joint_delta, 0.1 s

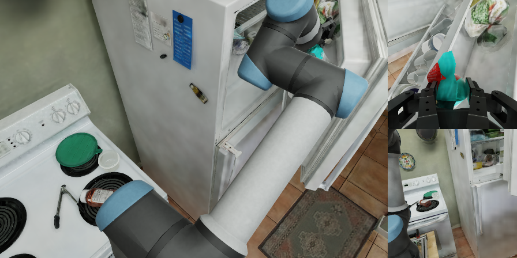R joints -195 -79 53 -111 -94 -61, 689 -63 652, 68 -26 -69, 43 -62 66, 36. Camera -2 -49 1065, 57 27 -78, 44 -90 1

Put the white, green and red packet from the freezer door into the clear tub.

R510511416547533507464
